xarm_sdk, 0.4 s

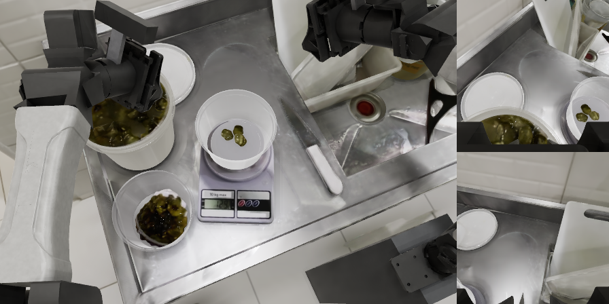R 440 -222 220, 78 21 -59, 25 -97 0, 46. L 469 99 197, 41 -62 -67, -82 -57 3, 35. Camera 84 99 764, 35 -14 -92, -38 -93 0
right.set_servo_cartesian([439.8, -222.2, 220.1, -179.6, -53.6, 14.2])
right.set_gripper_position(523)
left.set_servo_cartesian([468.8, 98.8, 196.9, 177.8, -48.2, -53.7])
left.set_gripper_position(407)

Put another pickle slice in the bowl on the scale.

right.set_servo_cartesian([439.7, -222.2, 220.3, -179.6, -53.7, 14.3])
right.set_gripper_position(521)
left.set_servo_cartesian([472.5, 109.6, 198.5, 178.6, -49.1, -56.0])
left.set_gripper_position(411)
